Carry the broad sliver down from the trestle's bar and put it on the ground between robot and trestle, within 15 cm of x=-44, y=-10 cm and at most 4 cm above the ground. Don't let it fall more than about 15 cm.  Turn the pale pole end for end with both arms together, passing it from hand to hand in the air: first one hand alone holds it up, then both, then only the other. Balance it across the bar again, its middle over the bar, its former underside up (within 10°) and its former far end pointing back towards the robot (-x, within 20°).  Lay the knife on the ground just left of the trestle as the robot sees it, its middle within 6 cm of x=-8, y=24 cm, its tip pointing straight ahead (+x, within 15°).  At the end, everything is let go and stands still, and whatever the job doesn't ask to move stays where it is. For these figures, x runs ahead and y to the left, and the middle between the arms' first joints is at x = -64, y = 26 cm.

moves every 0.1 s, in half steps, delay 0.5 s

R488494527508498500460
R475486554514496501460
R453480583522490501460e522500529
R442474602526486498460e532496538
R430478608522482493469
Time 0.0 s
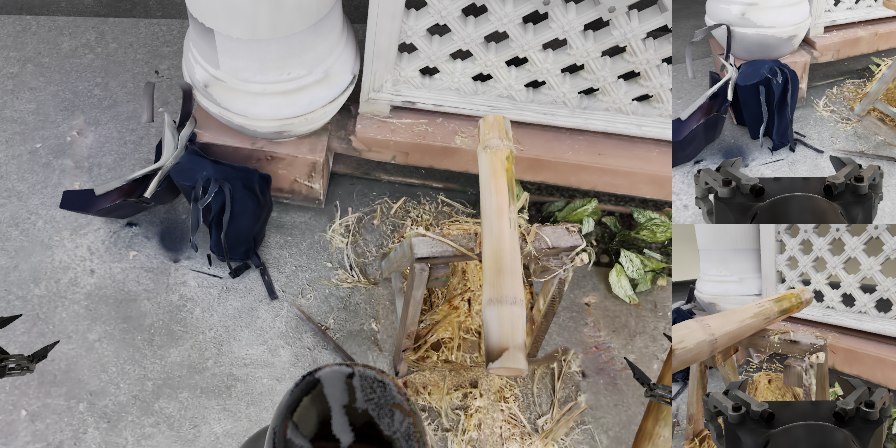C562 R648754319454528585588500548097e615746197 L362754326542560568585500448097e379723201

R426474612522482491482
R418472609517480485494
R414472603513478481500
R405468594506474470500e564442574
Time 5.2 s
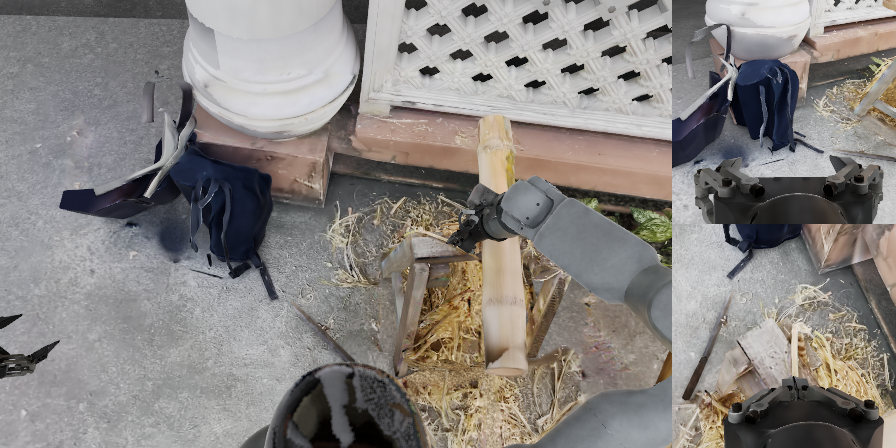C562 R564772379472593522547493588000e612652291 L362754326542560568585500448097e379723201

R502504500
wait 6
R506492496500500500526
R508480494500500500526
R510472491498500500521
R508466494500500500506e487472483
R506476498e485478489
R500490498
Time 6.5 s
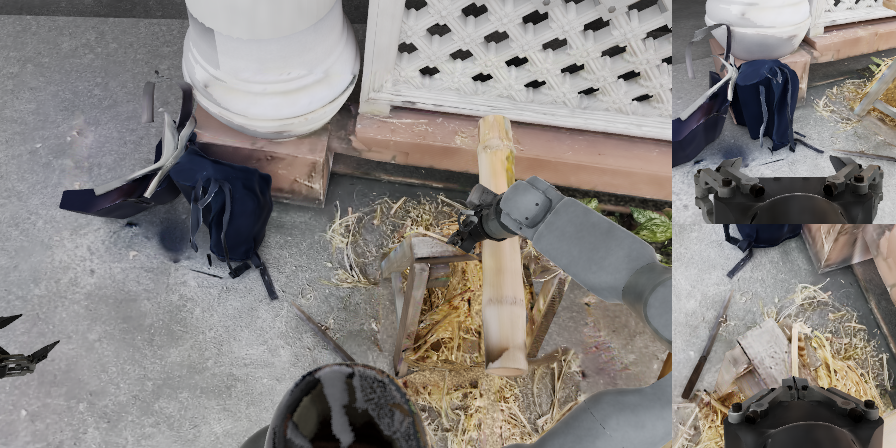C562 R564772379472593522547493588002e611651291 L362754326542560568585500448097e379723201

R496500496
R496498500
R496498500
R496498500
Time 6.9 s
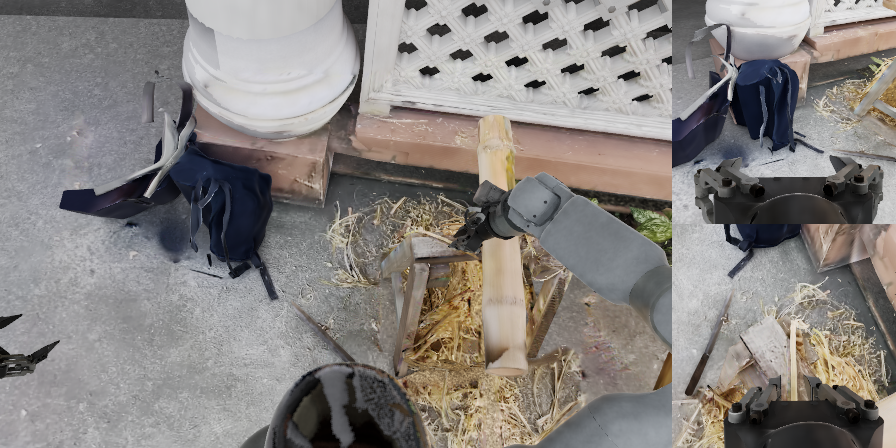C562 R566767378472593522547493588025e611648288 L362754326542560568585500448097e379723201

R496498500
R496498500
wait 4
R498510504496500496500
R498520508493500490500
R499522510496500492500
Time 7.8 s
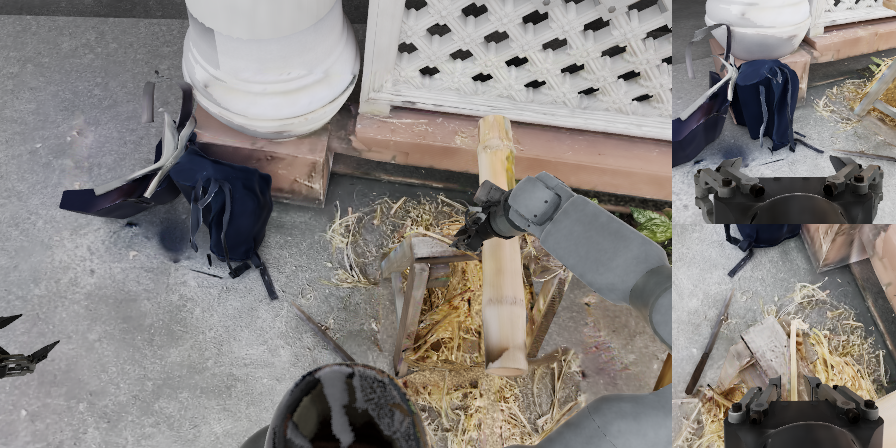C562 R566766378472594522547493588025e609647288 L362754326542560568585500448097e379723201

R497520510e473494522
R498518508e477494515
R504518504
R504512504502500498492
R506510502500500498492
R506512496498500498477e486496507
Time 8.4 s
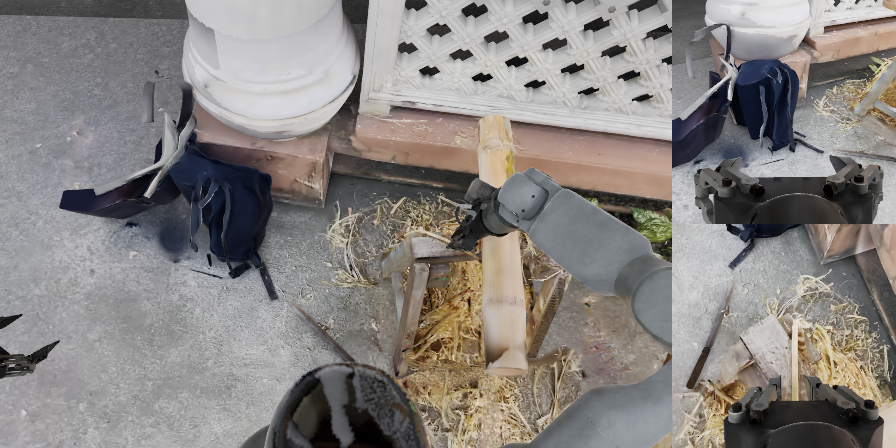C562 R565770379475595519547494588025e606647292 L362754326542560568585500448097e379723201

R506514498500500498481e484494509
R508512498500500498490
R508510496498500498495
R508510494498502498495
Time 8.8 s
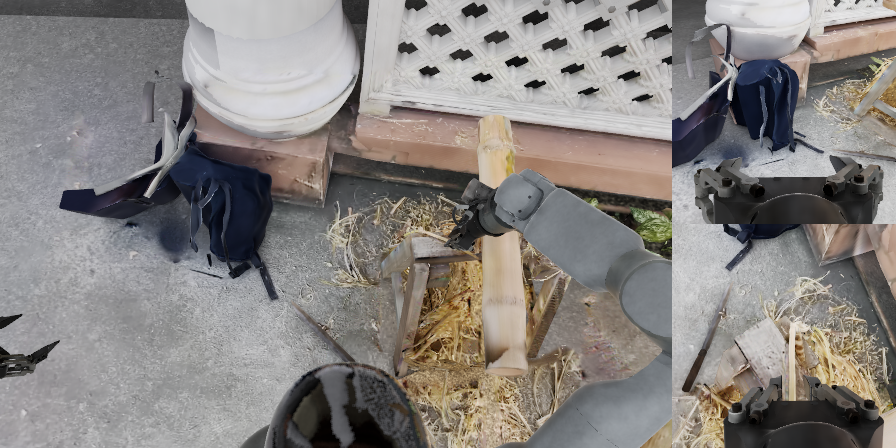C562 R564771380476595520546493588021e603646294 L362754326542560568585500448097e379723201

R508510494498502498495
R508510494
R508510494
R508510494
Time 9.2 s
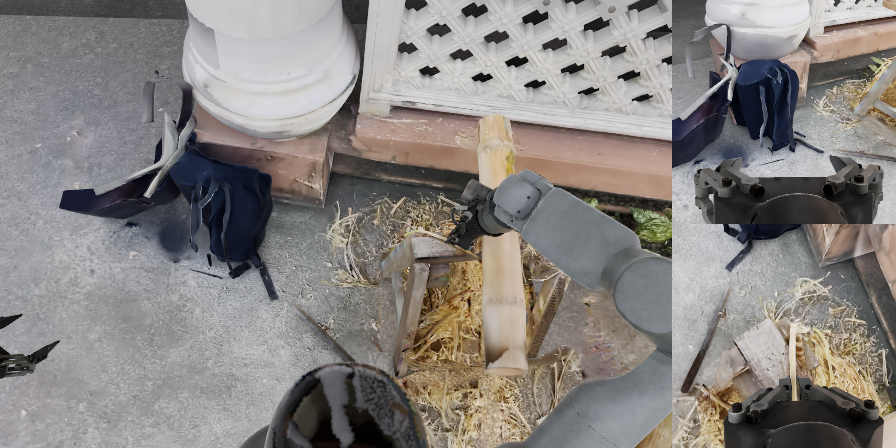C562 R564772380475595520546493589006e601646295 L362754326542560568585500448097e379723201

R508510494
R508510494
R508510494
R508510494
R508510494
R508510494
R492486492
R473462490
R463414492
R468384496
R500372496
R529376490502498500495e482450435
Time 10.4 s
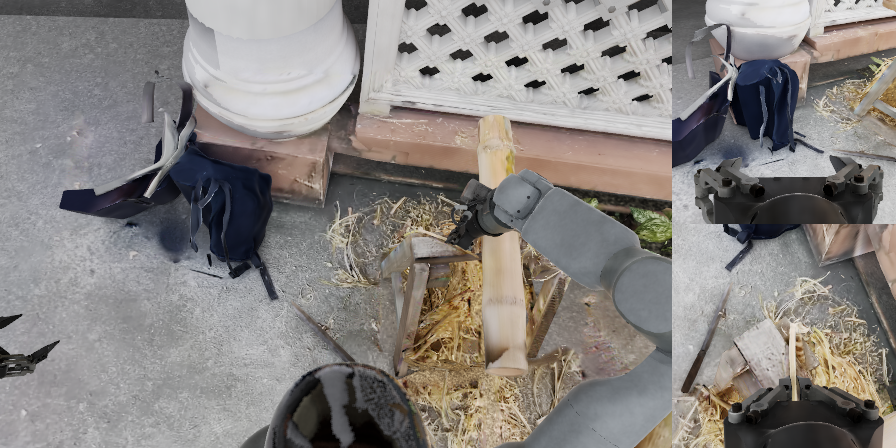C562 R564772380476595520547494588006e601645294 L362754326542560568585500448097e379723201

R581410483502496500495e506468436
R619448475502494496495
R638474466500498498495
R636476466502498502495
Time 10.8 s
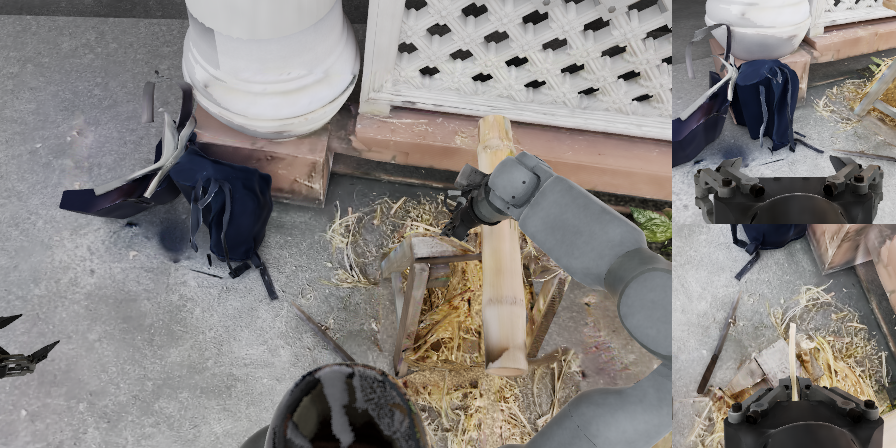C562 R558754377476595518546495589006e598638288 L362754326542560568585500448097e379723201

R636482466502496502495
R636486464500496502495
R632502456500498500495e565540454
R629518452500498500495e567546450
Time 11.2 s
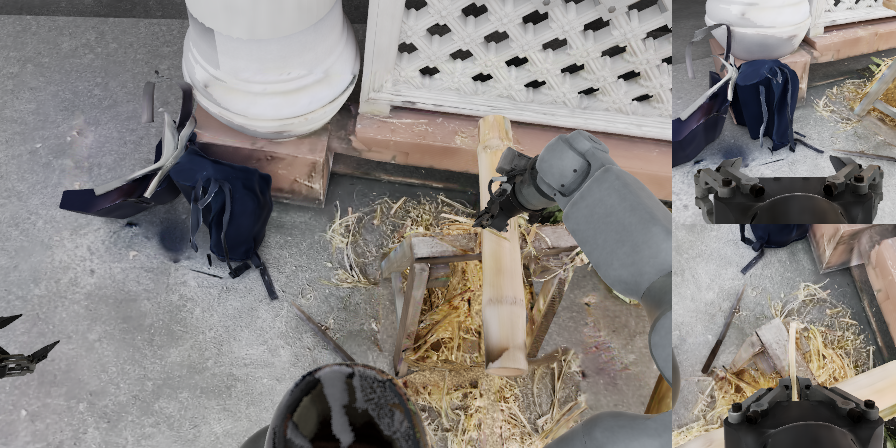C562 R574738372476595517541494591006e600632276 L362754326542560568585500448097e379723201

R607548442500496504495
R598570434
R574594428500500502494
R556608427
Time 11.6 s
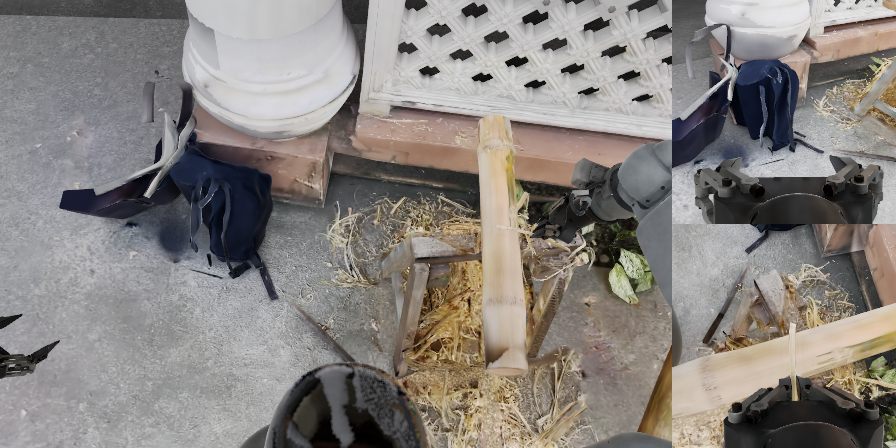C562 R600735364475595516537494593006e610636266 L362754326542560568585500448097e379723201

R534616424498498502494
R526620422498496502494
R508622423496496502494e534548468
R498626424496496502494e533548474
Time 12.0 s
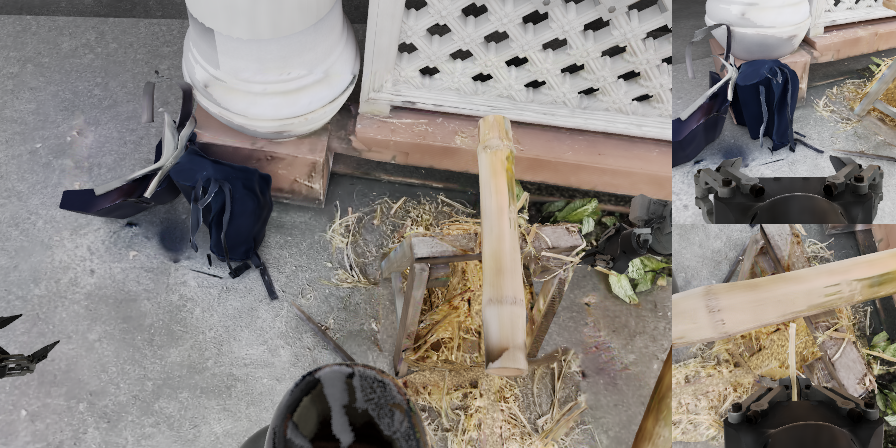C562 R622744353475595517534492594006e622644256 L362754326542560568585500448097e379723201

R478624429498496504494
R472624428498496504494
R464622430498494502494
R458622430498494502494
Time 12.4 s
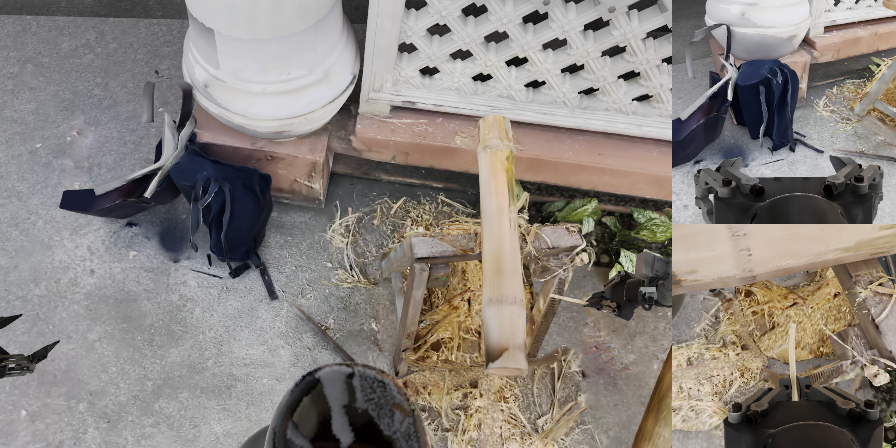C562 R630766339475595516531492595006e628652249 L362754326542560568585500448097e379723201

R450620431496494502494
R446620431496494502494
R440618435498492504494
R438616435498492504494
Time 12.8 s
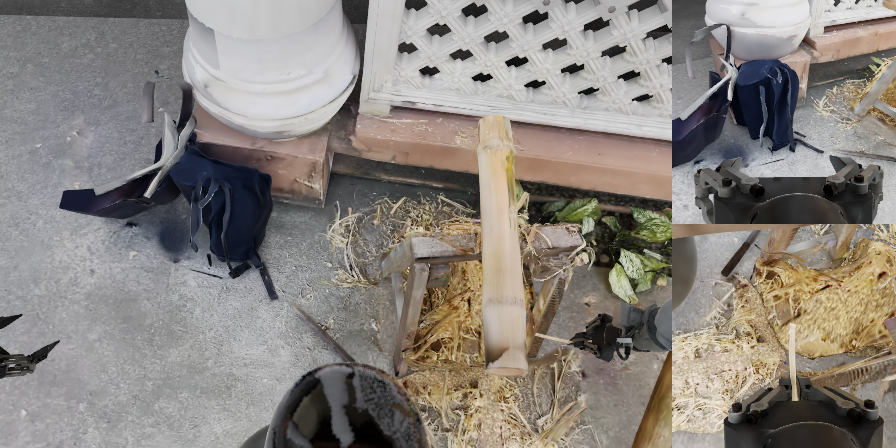C562 R627790326474595515528492596006e633660246 L362754326542560568585500448097e379723201

R438616439498494502494
R436614440498494502494
R432614440498494504494
R434616440498494504494
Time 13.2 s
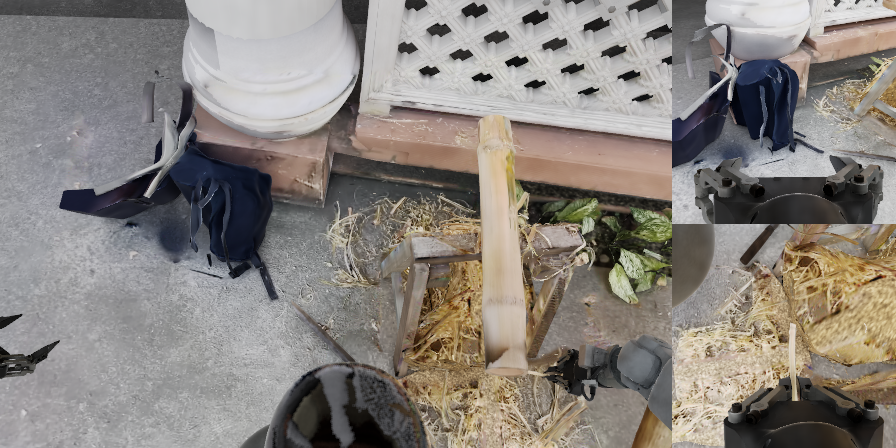C562 R619814314473595514523492597006e638670247 L362754326542560568585500448097e379723201

R439610447
R439604453500498502494
R446586465
R452572471
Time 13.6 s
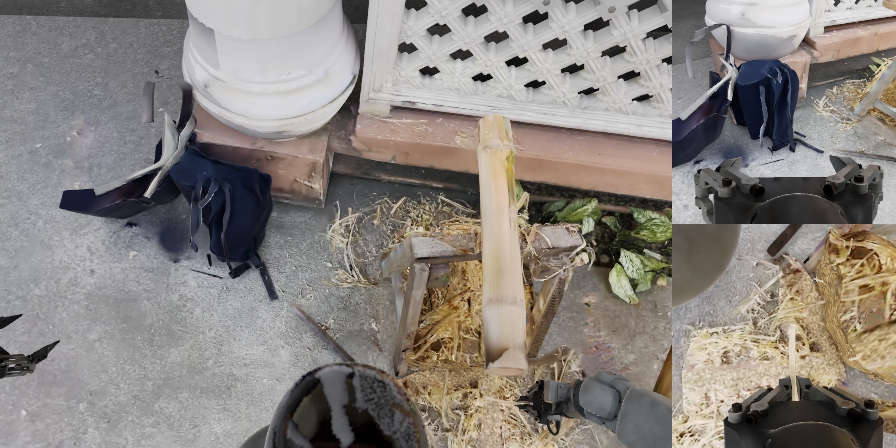C562 R608837302473596511517493598006e643688247 L362754326542560568585500448097e379723201

R459564478500500502494
R459562478
R459562482e476578469
R457562484e472580468
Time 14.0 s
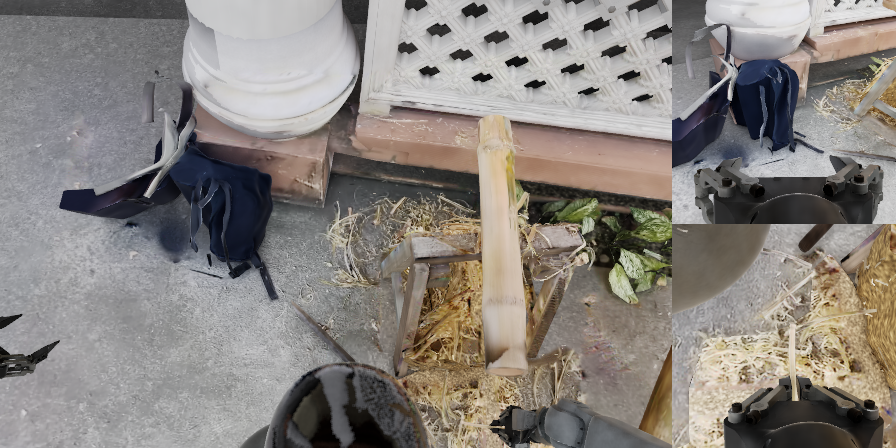C562 R597858292472595510513493599006e644709242 L362754326542560568585500448097e379723201

R457558486
R459554488
R477534491500500500534
R490514497500500500534
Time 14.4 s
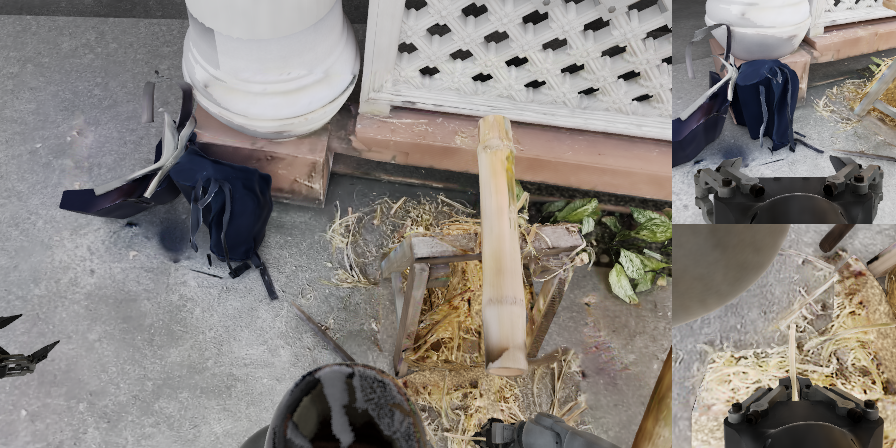C562 R589870288471595510512493599006e641724237 L362754326542560568585500448097e379723201

R502502502500500500528
R502502500500500500510
hold
hold
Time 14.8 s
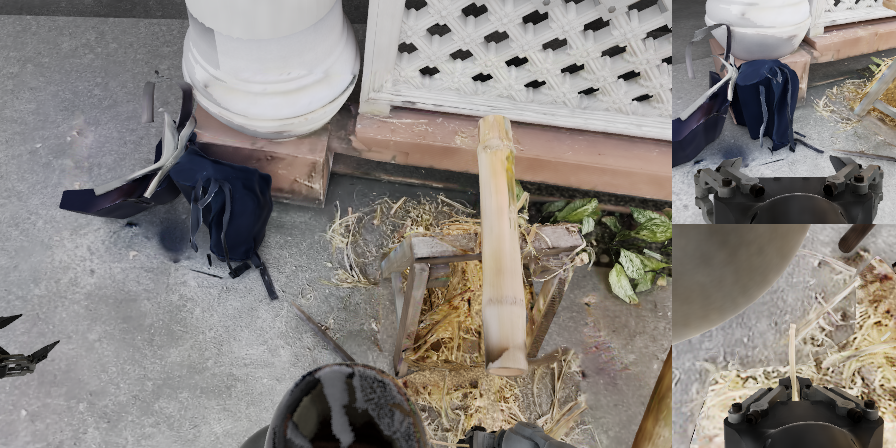C562 R581881285471595510513493599008e636736233 L362754326542560568585500448097e379723201

hold
hold
hold
hold
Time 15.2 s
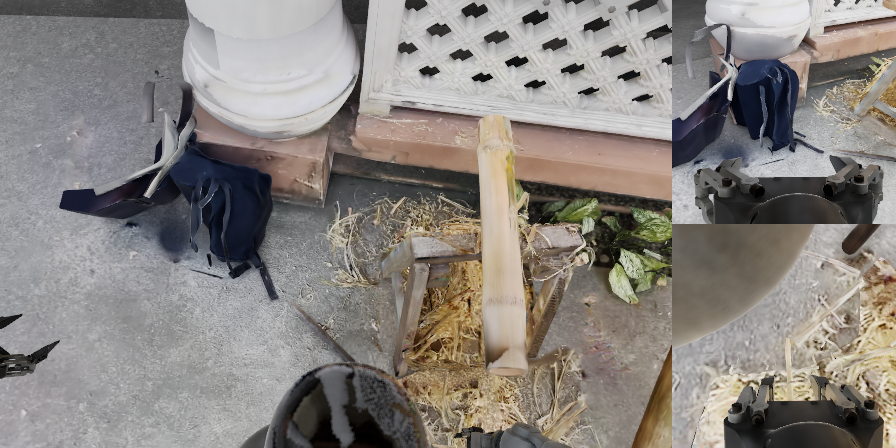C562 R580882285471595510513493599039e636737233 L362754326542560568585500448097e379723201

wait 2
R512474507
R525448513
R545412523502498498500
R556390529502494498500
R560376535506486494540
R560372537510482491540
R552372533510476491540
R554372531511472487528
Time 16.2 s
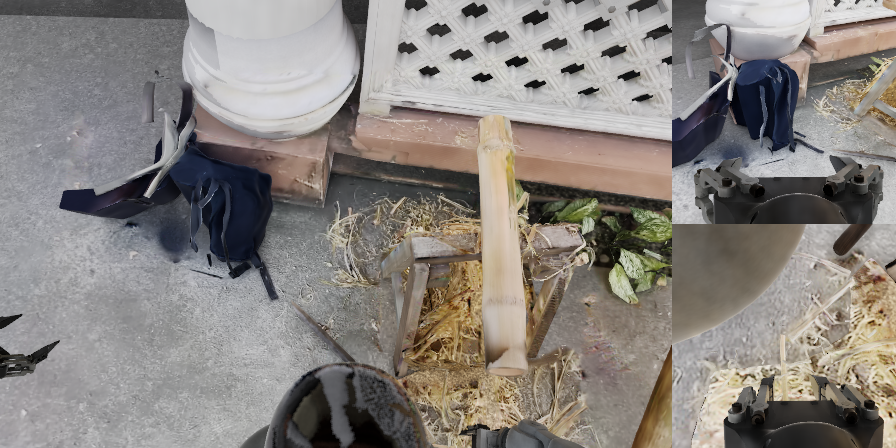C562 R584875286471595510513494599039e638730235 L362754326542560568585500448097e379723201

R552372531511470487516
R552372527511470487507e444322577
R554374529511472487500e429332562
R554374525509472485500
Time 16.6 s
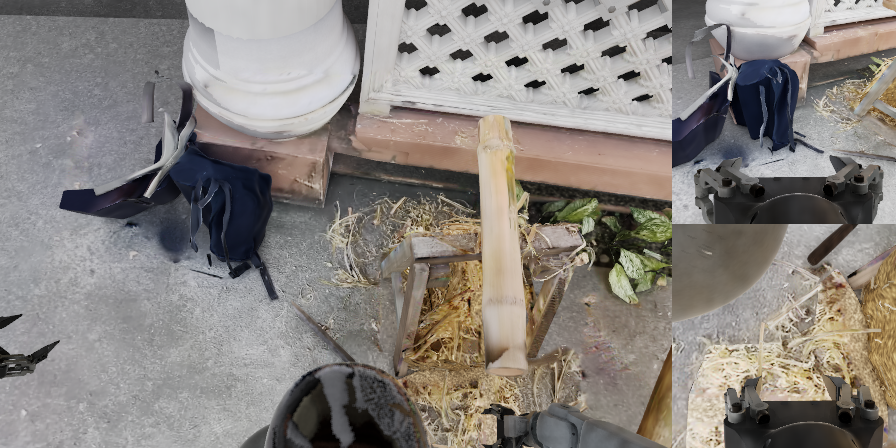C562 R594851293472595512504489599074e643703243 L362754326542560568585500448097e379723201

R554372529511472487500
R552374529511472487500
R552374535511472483500
R544374540513470483500
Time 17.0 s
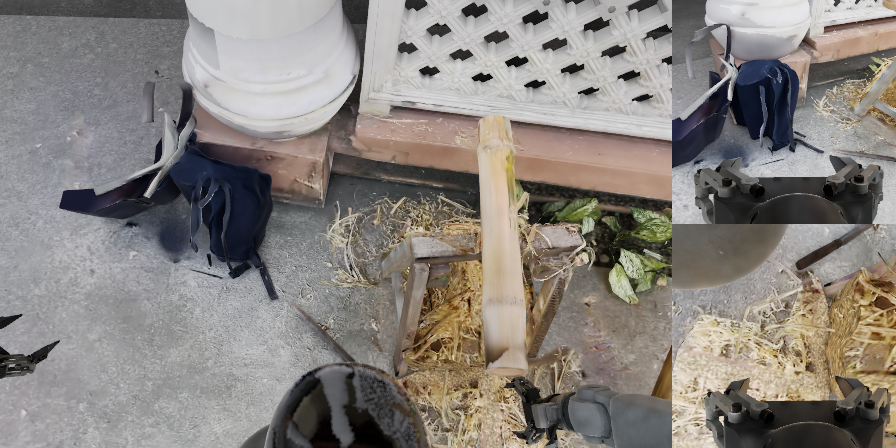C562 R603826300476596517484479596095e637670255 L362754326542560568585500448097e379723201

R537376548515468483500
R533376552515468481500
R524378565515464479500
R514378573517462477500e455468445
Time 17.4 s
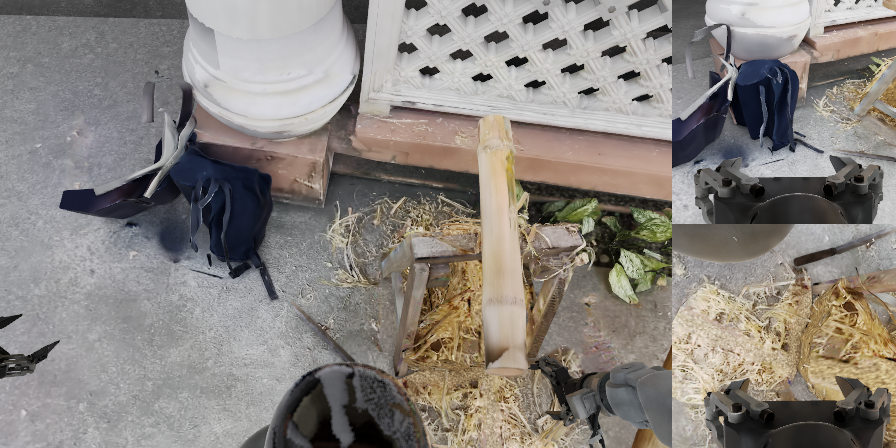C562 R613800307479596520463473589095e621645256 L362754326542560568585500448097e379723201

R497386584519460475500e463478454
R483394591518458473500
R462410598518458471500
R450424603518458469500
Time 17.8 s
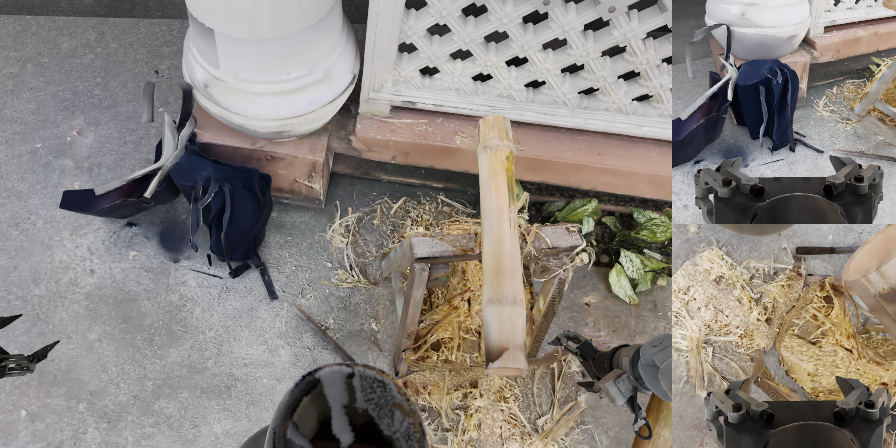C562 R619776316485596525440471574095e607631248 L362754326542560568585500448097e379723201

R436436602516456469500
R432440602516458469500
R420458601514464471500
R407476598513468475500
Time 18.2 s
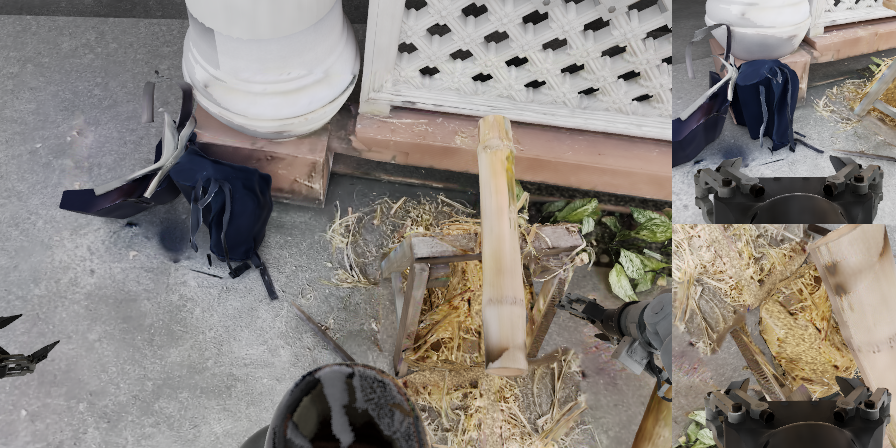C562 R618754333494594534417477550095e600626241 L362754326542560568585500448097e379723201

R406506570507480486500e483496561
R418522545502490494500e491502557
R449520517
R480506505
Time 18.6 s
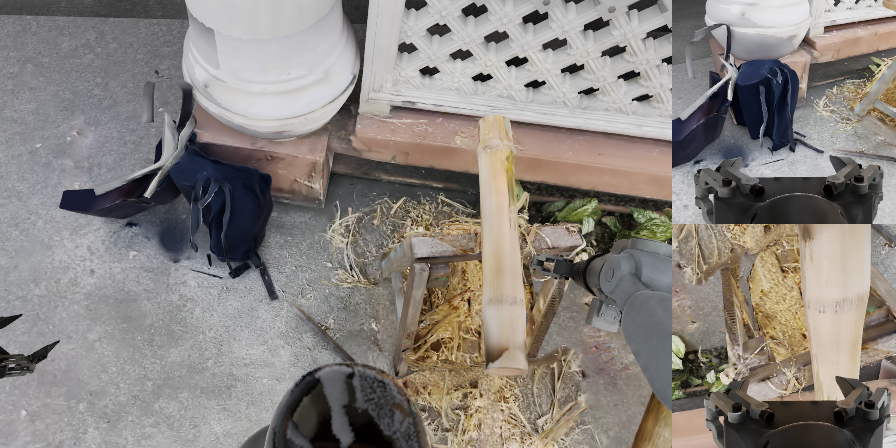C562 R606741354503589545403492522095e595623245 L362754326542560568585500448097e379723201

hold
hold
hold
R505526516
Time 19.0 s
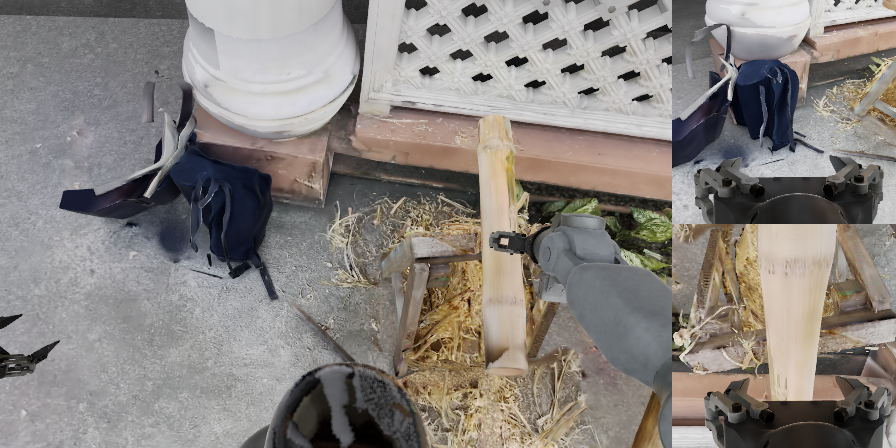C562 R591742367505587549400500510095e591622256 L362754326542560568585500448097e379723201

R512552531500502500500
R512576539
R509582548
R504574542e530542574
R504558534e527538557
R500542528
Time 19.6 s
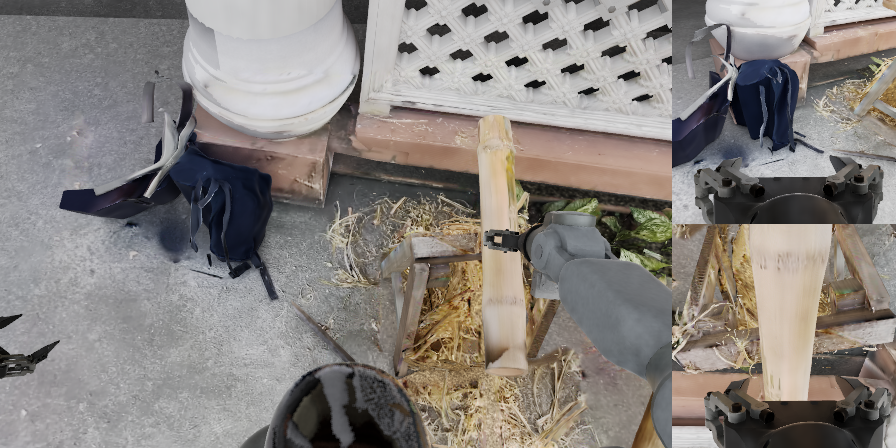C562 R590745370505587549400501509095e591623261 L362754326542560568585500448097e379723201

R501536522
R501518512502502500460
R500506504500502500460
R498502498500500500460
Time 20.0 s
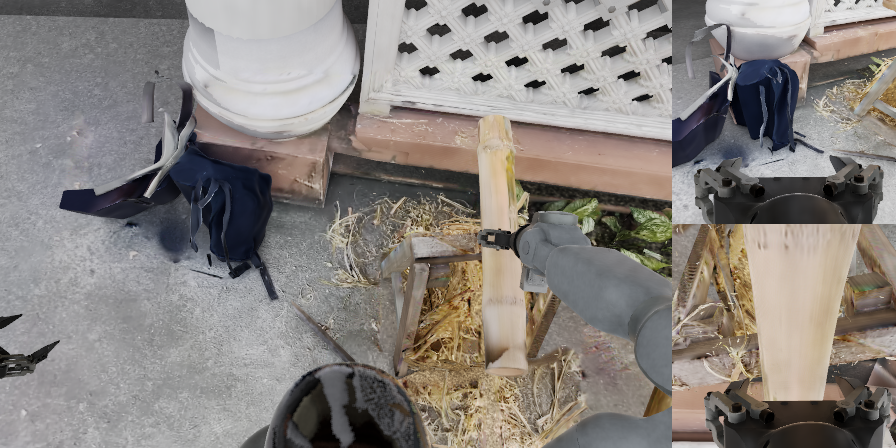C562 R592761378506587549401501510095e595630276 L362754326542560568585500448097e379723201

R504502498500500500460
R504502498500500500460
R504502498500500500460
hold
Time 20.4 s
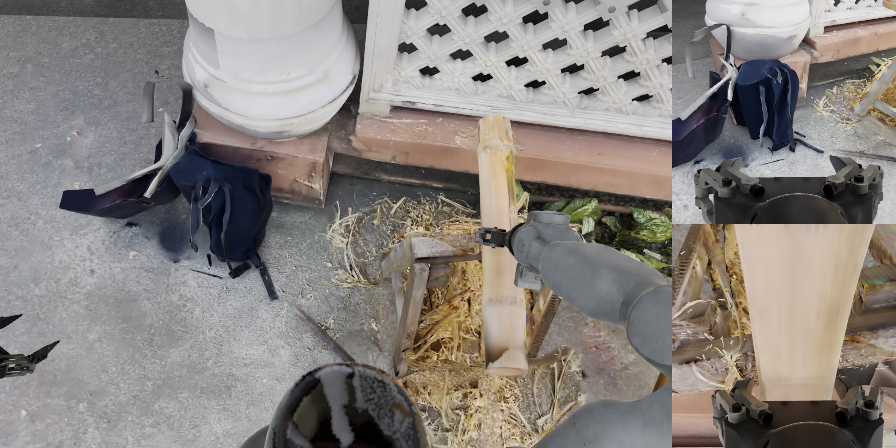C562 R592766382506587549401500511081e597634282 L362754326542560568585500448097e379723201

hold
hold
hold
R500478498 L509486520500502498500
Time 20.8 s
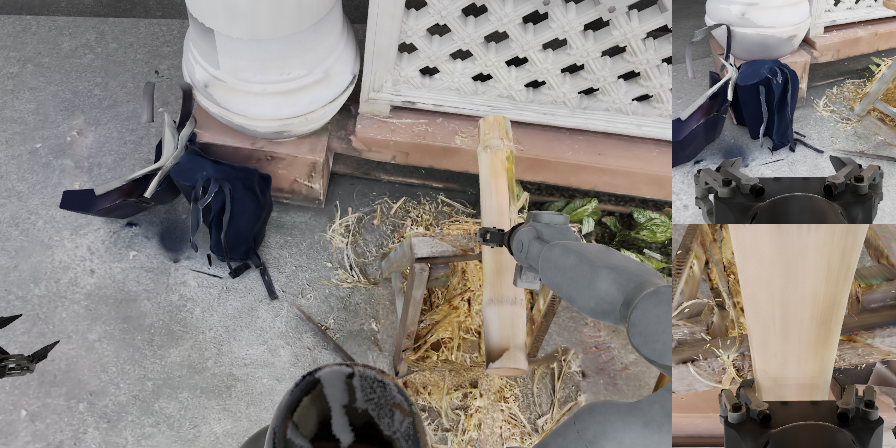C562 R592766382505587550401500510076e597633282 L362754326542560568585500448097e379723202

R498452496 L518470539500504496500
R484418503504498502490 L528454561500508494500e462454542
R471394514508494504490 L530448568500510494500e459444550
R439400518517486511490 L534446574500510494500
R411414521523478517490e542504437 L539440580500510492500
R387436521525472523490e563522450 L543436584499512490500e465458580
R379448521528470526490 L549434583499512490500e469454584
R377450519530468528490 L547440579499512490500
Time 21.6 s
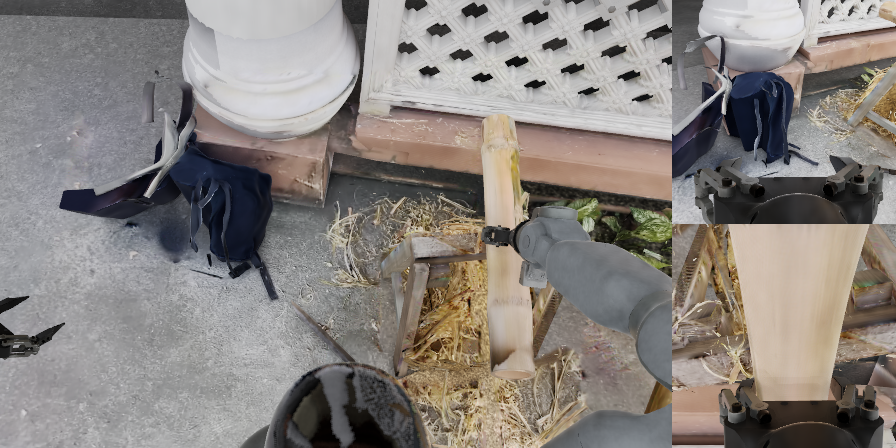C562 R591758379505588548401500510076e597631276 L367747335547559566583496444097e374718208

R381448519530470528490 L551438577499512490500
R383446519530470526490 L554440575499512490500
R381448517528470526490e551548515 L560436575501514488500
R379448517528470526490e548554525 L564440572499514488500
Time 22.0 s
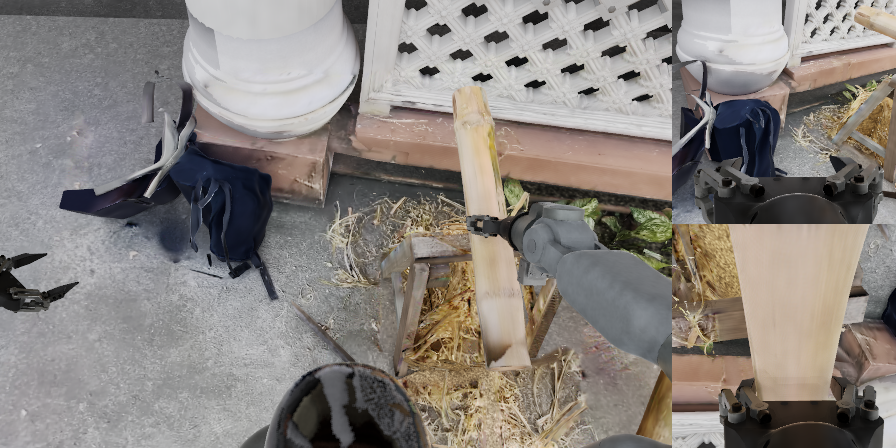C562 R576745381488580558401489495076e604631265 L377735351556556561577490437097e366710223

R379442517530468528490 L566442570499514488500
R381440517530468528490 L574444564499516486500
R385440519530470528490 L578448560499516486500
R387438521530472526490 L585454551499516486500
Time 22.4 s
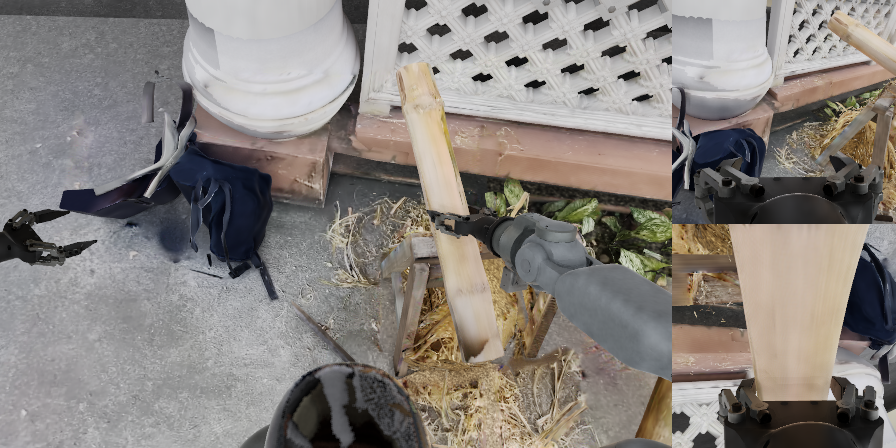C562 R554738383462564566408475471076e612638265 L388723367566552555570484430097e363704241

R385436517530470526490 L593458545499518486500
R383436517530468526490e491550579 L598464534499518486500
R385436517530470526490e485556583 L604470528499518484500
R387432517532470528490 L607480514499518484500
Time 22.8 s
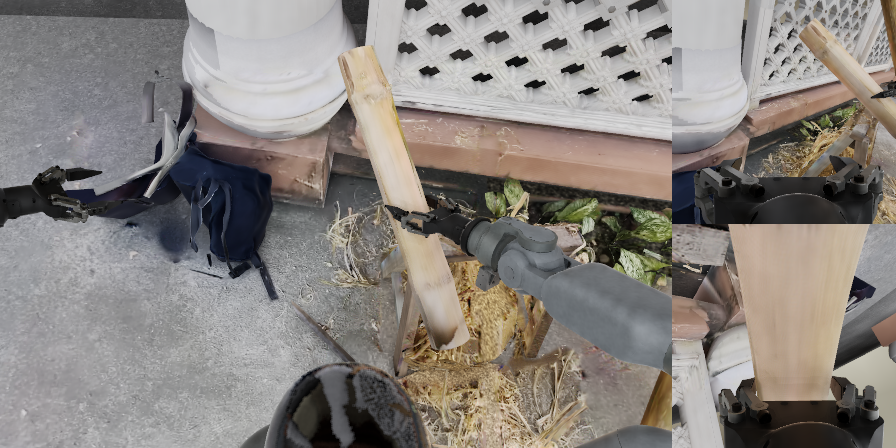C562 R531732385438544565422467447076e619647274 L404711380576545546560478423097e363699260

R385432515532470528490 L611486506499518486500
R387438513530470526490 L610494492499518488500e514486529
R391438512527472524490e458576579 L609498482499518488500e511486525
R409440513525478523490e470576562 L585508481498514492500
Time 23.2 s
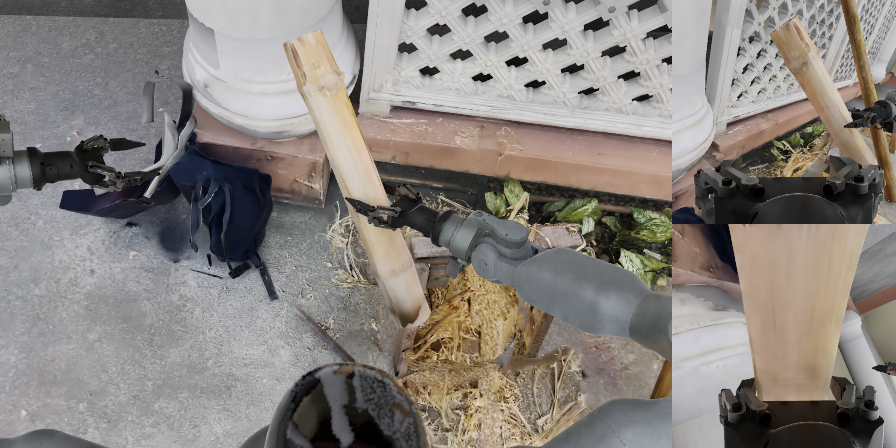C562 R509725387420521556441466427076e617657289 L424702389586536535546472416097e367696275

R429438512521482521490 L567510482498512494500
R458448508515490513490 L535506490500506496500
R482460505508496508490e494512508 L512504495
R496468502504500506490e504506500
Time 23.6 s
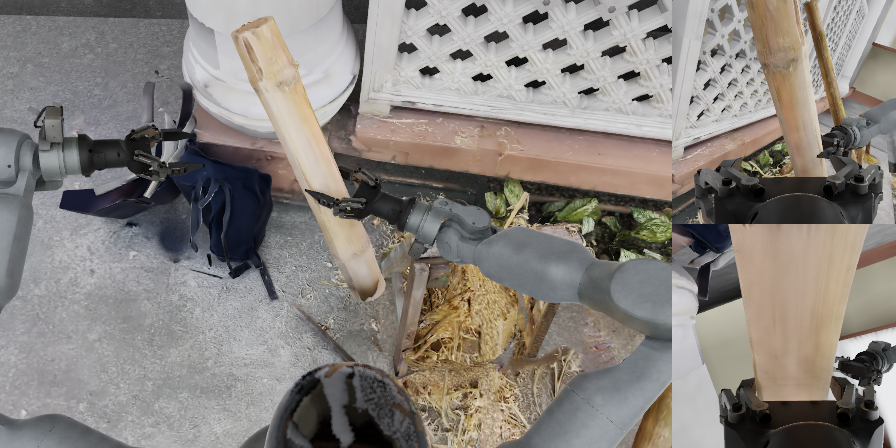C562 R488719389408498539463472411076e609668306 L446699389593526524532467411097e370694282

R498470502502500506490
R496468500504500506490
R496468498504498504490
R496478500
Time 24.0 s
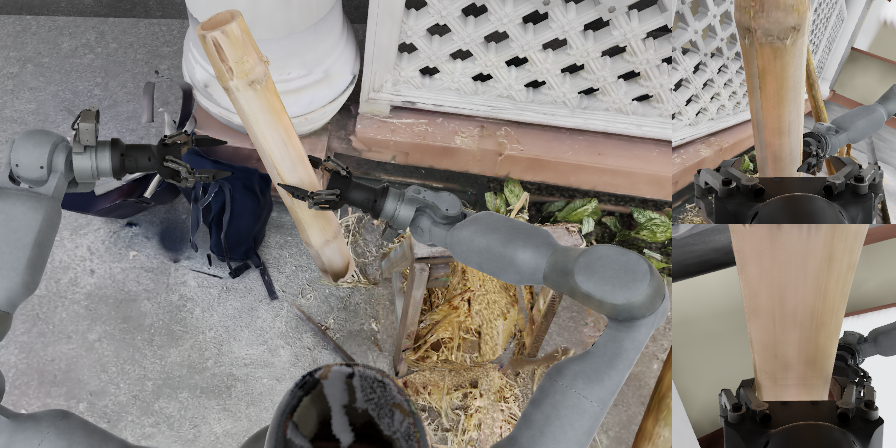C562 R476714390405487529474478406076e604678315 L457700386596523518525465410097e371694285

R498486502
R500494502
hold
hold
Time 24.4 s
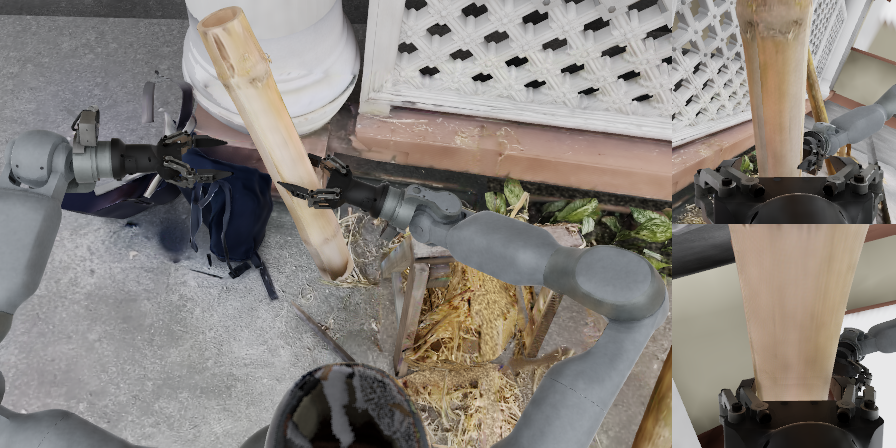C562 R476713391405486529475478406076e605679315 L457700386596523518525465410097e371694285

hold
L529508510
L555518519
L585526517
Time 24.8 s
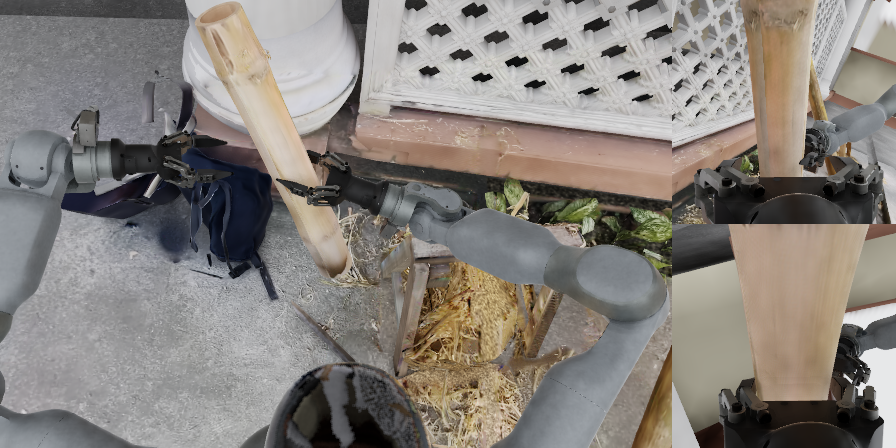C562 R476711391405485528475479405076e605679315 L457700386596523518525465410097e371694285

L595524515
L585520509
L570516506e518486527
L550512507e515482521
L542514504
L522510501498500500460
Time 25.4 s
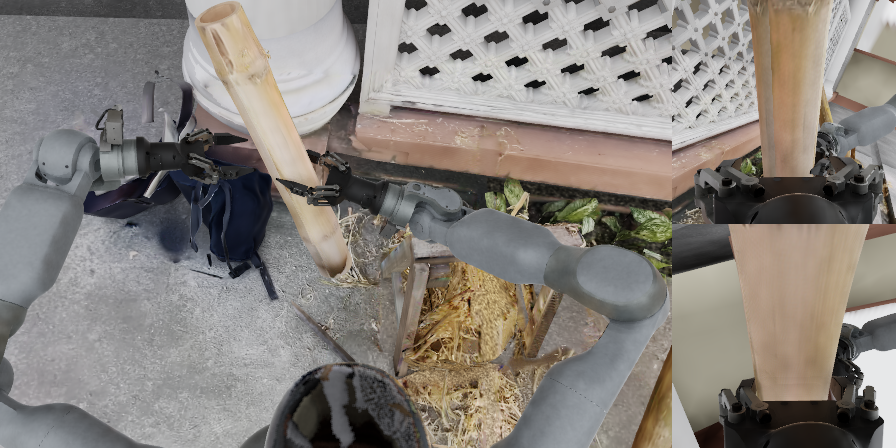C562 R476711391405485528475479405076e605679315 L468703391596522519526465410097e373694289

L510504497500502500460
L502504500500500502460
L500504502500500502460
L500506502500500502460
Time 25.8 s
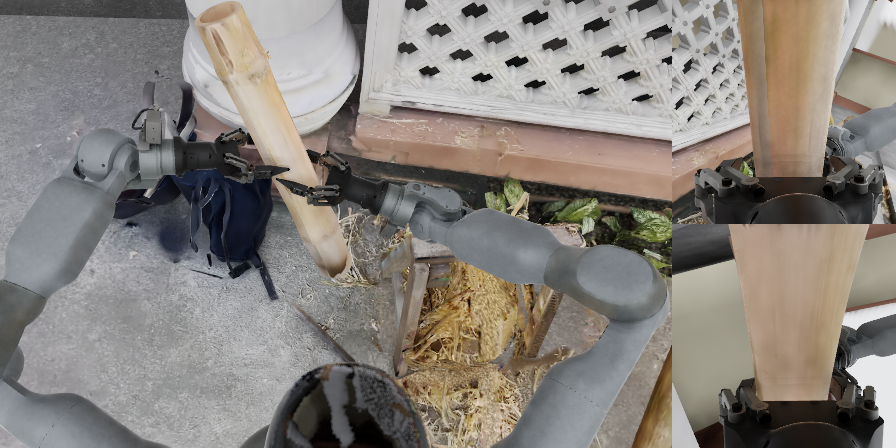C562 R476711391405485528475479405076e605679315 L481706393596522519526465410097e376693294

L500506502500500502460
L500504502
L500504502
L500504502
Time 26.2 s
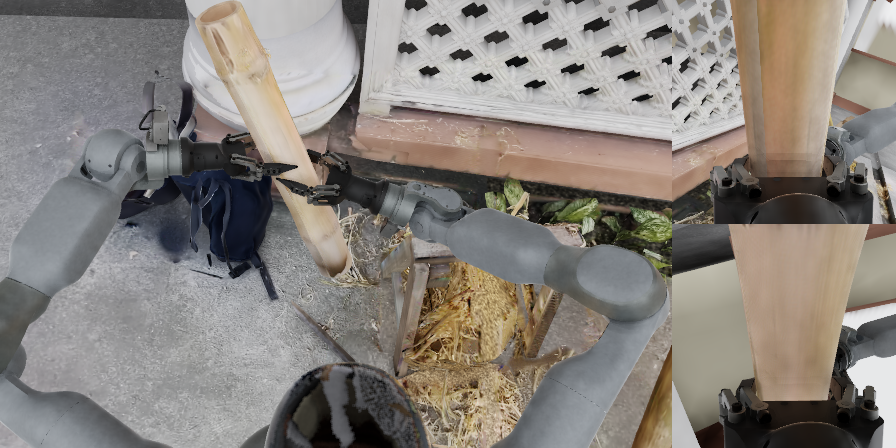C562 R476711391405485528475479405076e605679315 L483706392596522518525465410076e377693295

L500504502
L500504502
L500504502
L500504502
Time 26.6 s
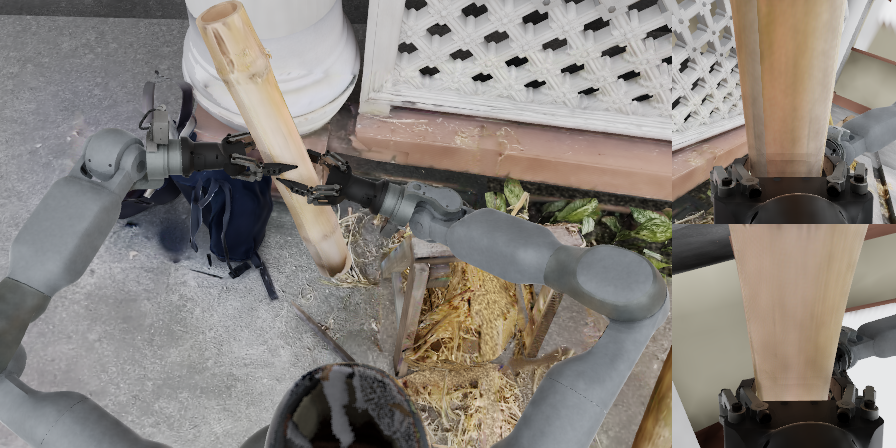C562 R476711391405485528475479405076e605679315 L483706392596522518525465410076e377693295

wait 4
R500500498500500502521
R500500498500500500521
R529506488500500500518
R559524483498500498506e558532467 L500478498
R603536474e587544443 L502486496512504497490
R629536473 L506496494522510499490
R643536474496506498500 L509514487528516500490e506498508
R644540470496508494500 L513524487530516502490e509500512
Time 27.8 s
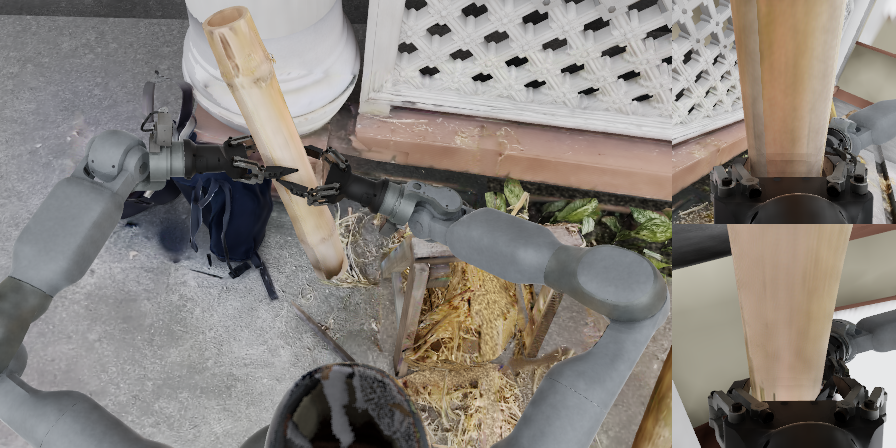C562 R477708390406483528475480405093e606679313 L483710393595525518526465410076e377693296

R644538468498510492500e584530389 L513530485532518504490
R644534466498512492500e577534377 L515530483536520502490
R644526466498516492500 L517534485538520504490
R644524462497518488500 L517536485538520506490
